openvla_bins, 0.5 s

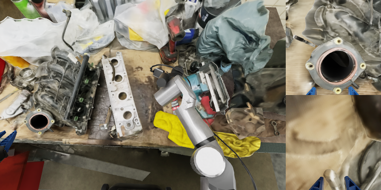R 184 -109 829, 25 -33 91, 29 -87 -40, 21. L -421 123 482, -1 -41 91, 100 -2 0, 30. Camera 756, 0 -35 -94

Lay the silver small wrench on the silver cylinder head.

128 128 128 129 127 129 35 128 128 128 128 128 128 76
